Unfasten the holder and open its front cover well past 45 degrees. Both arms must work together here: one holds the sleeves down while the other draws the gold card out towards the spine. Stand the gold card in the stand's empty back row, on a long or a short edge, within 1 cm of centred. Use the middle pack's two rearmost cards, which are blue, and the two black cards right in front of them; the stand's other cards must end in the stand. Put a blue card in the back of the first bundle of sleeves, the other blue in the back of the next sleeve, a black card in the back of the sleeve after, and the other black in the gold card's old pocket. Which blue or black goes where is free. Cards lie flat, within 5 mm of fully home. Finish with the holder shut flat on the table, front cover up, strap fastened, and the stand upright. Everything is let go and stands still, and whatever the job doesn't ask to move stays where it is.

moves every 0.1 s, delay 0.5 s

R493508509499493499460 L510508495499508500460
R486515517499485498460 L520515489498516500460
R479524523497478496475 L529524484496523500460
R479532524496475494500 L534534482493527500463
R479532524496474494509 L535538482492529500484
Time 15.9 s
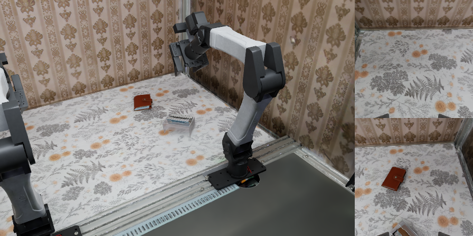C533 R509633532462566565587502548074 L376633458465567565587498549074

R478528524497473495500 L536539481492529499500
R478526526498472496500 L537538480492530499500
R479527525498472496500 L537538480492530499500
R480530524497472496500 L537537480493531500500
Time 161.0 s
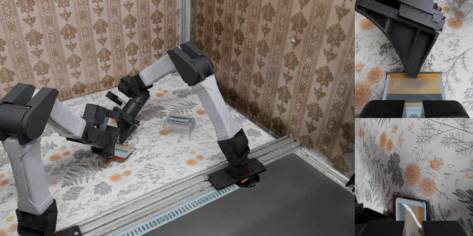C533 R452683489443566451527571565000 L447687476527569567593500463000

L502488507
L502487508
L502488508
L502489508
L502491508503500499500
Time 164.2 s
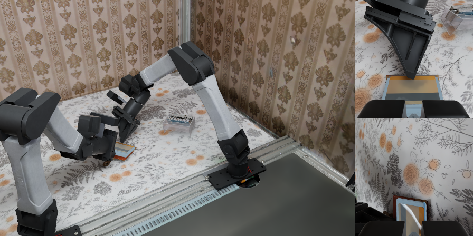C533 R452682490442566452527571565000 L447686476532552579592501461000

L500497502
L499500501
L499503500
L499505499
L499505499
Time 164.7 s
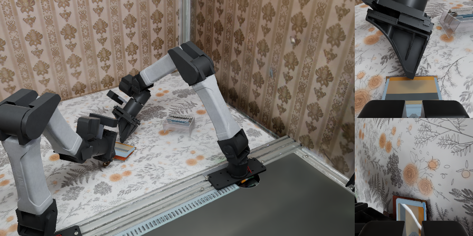C533 R452682490442566452527571565000 L448686476533550580592501461000

L499504499
L499503499
L498503499
L498503499
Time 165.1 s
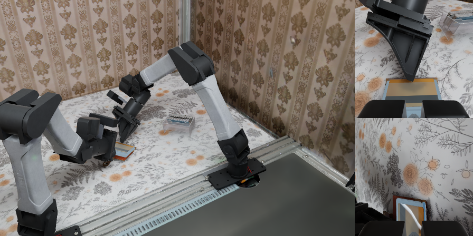C533 R452683490442566452527571565000 L448686477534549581592501461000

L498503499
L498503499
L498503499
L498503499
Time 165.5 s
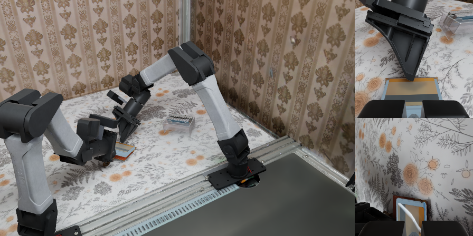C533 R452682490442566452527571565000 L448686477534548581592501461000

L498502499
L498503499
L498502499
L499502499
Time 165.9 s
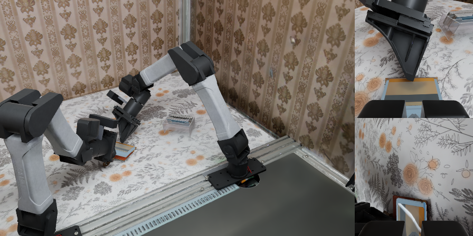C533 R452682490442566452527571565000 L448686477534548581592501461000

L499502499
L499502499
L499500498
L499497498498500500500
L499494499497499501500
L499492499
L499489500
L500487501499499501500
L501487504
L502487507
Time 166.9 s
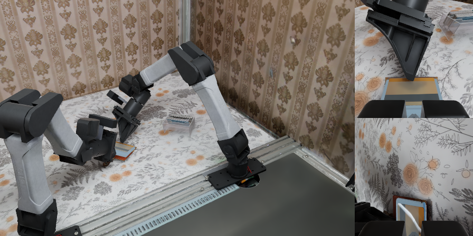C533 R452682490442566452527571565000 L448686477534549580592500461000

L503487509503500500500
L503487511503500499500
L503487510503500499500
L503487510503500499500
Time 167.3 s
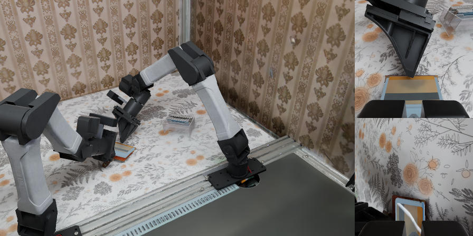C533 R452682490442566452527571565000 L448686476533553578592499461000

L503488510504500499500
L504490510504500499500
L503493510503500499500
L503495510503500499500
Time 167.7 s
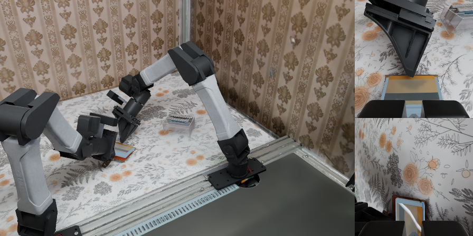C533 R452682490442566452527571565000 L448687476533554577592499461000

L503496509503500500500
L503498508
L502500507
L502502506
L502502504
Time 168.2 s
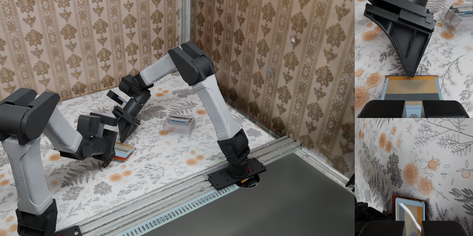C533 R452682490442566452527571565000 L448686476533554578592499461000

L501502503
L501502502
L501502502
L501502502
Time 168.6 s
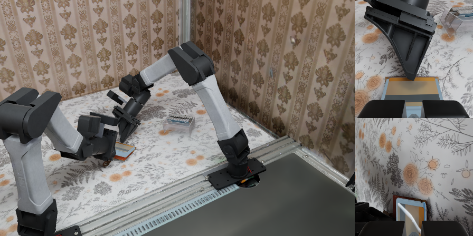C533 R452682490442566452527571565000 L448686477534552579592499461000

L501502502
L501502502
L501502502
L501502502
L501502502
L501502502
L501502502
L501502502
R500501502 L501503503
R500502504 L501504503
R500502504 L501505503
R499501504 L501506503
R499503503 L501506502
R499505503 L501506501
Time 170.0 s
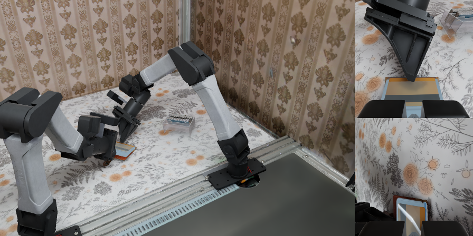C533 R452682490442566452527571565000 L448686478534551579592499461000

R499507503 L501505501
R499508503 L500506501
R499509503 L501505501
R499511504 L501505501
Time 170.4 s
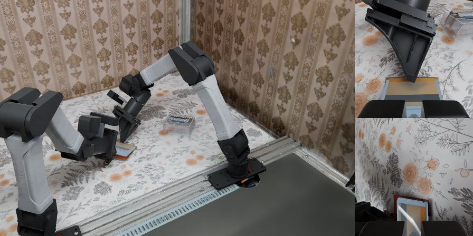C533 R452682491442566452527571565000 L448686478534550579592500461000

R499512504 L501505501
R500513504 L501505501
R500513505 L501505501
R501513506 L501505501
R501512507 L501505501
R501512507 L501505501
R501512506 L501505501
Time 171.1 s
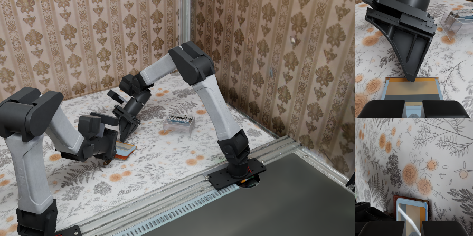C533 R452682491442566452527571565000 L448686479534550580592500461000

R502512506 L501505501
R502512506 L501505501
R502512506 L501506501
R501512506 L501505501
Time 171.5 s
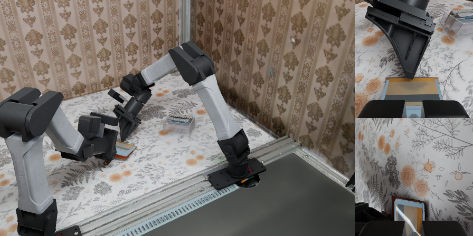C533 R452683493441566453526571566000 L448686479534550580592500461000

R502512506 L501505501
R501512504 L501505501
R501512502 L501506501
R500512500 L500505501
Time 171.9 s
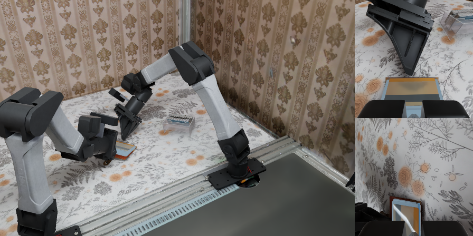C533 R453683495441566453526570566000 L448686479534550580592500461000

R500511499 L501506501
R500511499 L501506501
R500511499 L501505501
R501510499 L500506501
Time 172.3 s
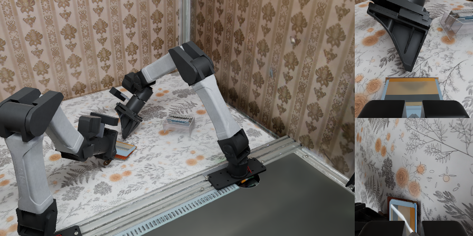C533 R453683497441566453526570566000 L448686479534550580592500461000

R500505500 L501505501
L501505501
L501506501
L501505501
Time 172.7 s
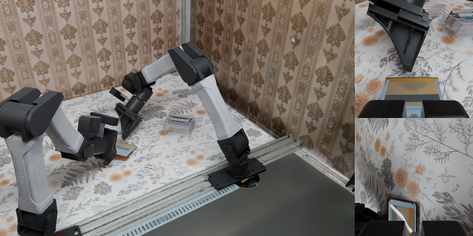C533 R453684497442566453527570566000 L448686479534550580592500461000

L501505501
L501505501
L501505501
L501505501
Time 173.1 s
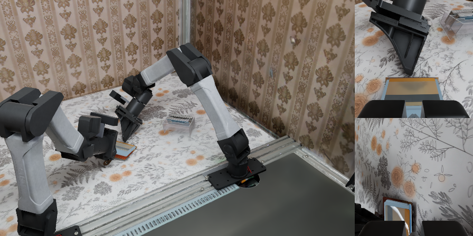C533 R453686497442566452527571565000 L448686479534550580592500461000

R501497499 L501505501
R502494499 L501505501
R501492498 L501505501
R500489497 L500505501
R499489495 L501505501
R497488493 L501505501
R496489490 L501506501
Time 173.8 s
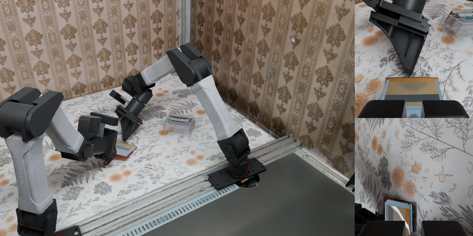C533 R453685496442566451527572564000 L448686479534550580592500461000

R495489487 L501505501
R497489489 L501505501
R499489488 L501505501
R499488490 L501505501
R499489491 L501505501
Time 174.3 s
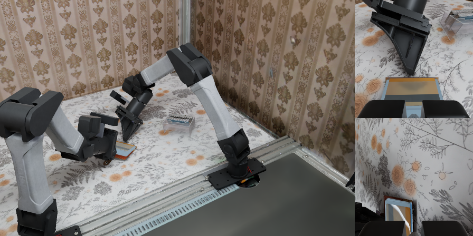C533 R454685496443566451528572564000 L448686479534550580592500461000

R499491491 L500506501
R499493491 L500505501
R498495493 L501505501
R499497495 L501505501
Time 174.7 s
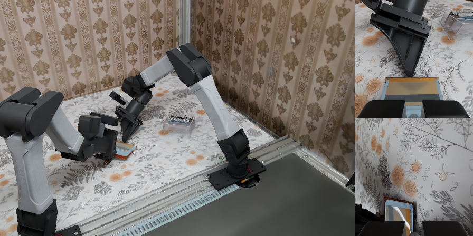C533 R453686495443566451528572563000 L448686479534550580592500461000

R500498495 L501505501
R500499495 L500505501
R501500495 L501505501
R501501495 L501505501
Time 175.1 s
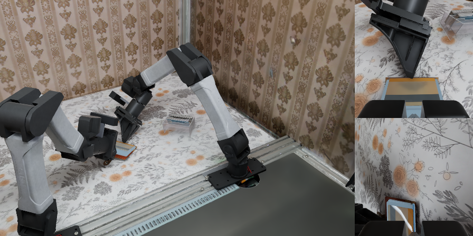C533 R453686495442565451528572564000 L448686479534550580592500461000

R501502495 L501505501
R501501495 L501505501
R501501494 L501505501
R501501494 L501505501
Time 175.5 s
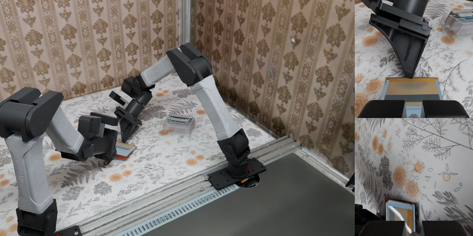C533 R453686495442565452527572564000 L448686479534550580592500461000

R501501494 L501505501
R501501494 L501506501
R501500495 L500505501
R501499495 L500505501
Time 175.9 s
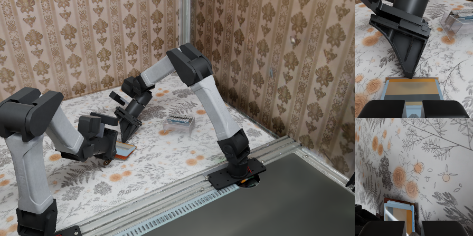C533 R452686495441565452527572564000 L448686479534550580592500461000

R501499496 L501505501
R501499496 L501505501
R500500497 L501505501
R500500497 L500505501
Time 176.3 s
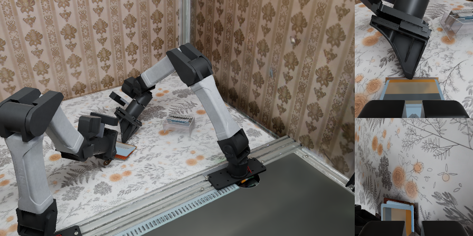C533 R452686495441565452527572564000 L448686479534550580592500461000

R500500497 L501505501
R500499497 L501505501
R500500497 L501505501
R500500497 L500505501
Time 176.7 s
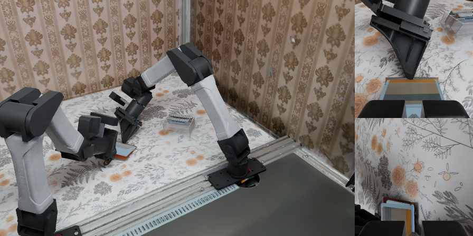C533 R453686494441566453527571565000 L448686479534550580592500461000

R500499497 L500506501
R500500497 L501505501
R500500498 L501505501
R500499498 L501505501
R500499498 L500505501
L500505501
L501505501
L501506501
L501505501
L501505501
L501505501
R500499501 L500503500
R501499504 L500500500
R502499506 L499497499
R503499509 L499494499
R503495510 L499490497
R500491513 L498487496
R497489516503500503500 L498484496500499501500
R494488520506501504500 L498481498
R492489521515501502500 L499480501500495494522
R493490519522501499500 L500479504499491487522
